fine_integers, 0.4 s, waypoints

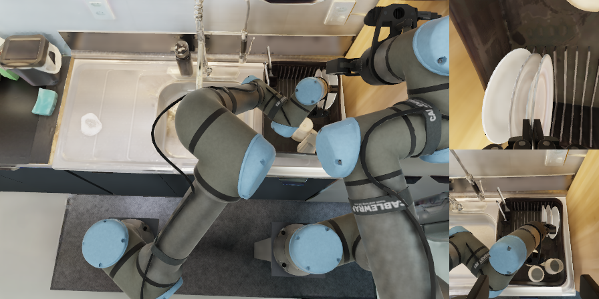R 380 -315 598, 46 1 -89, 0 -100 -1, 88. L 570 -375 185, 47 -36 -81, 19 93 -31, 5. Camera -13 -42 1204, 31 2 -95, 3 -100 -1
37997,-31452,59782,-30408,95,-7379,8758,57015,-37489,18531,1364,25750,-4783,475

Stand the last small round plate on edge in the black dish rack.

37998,-31451,59787,-30408,95,-7380,8760,57014,-37488,18055,1354,25745,-4810,0
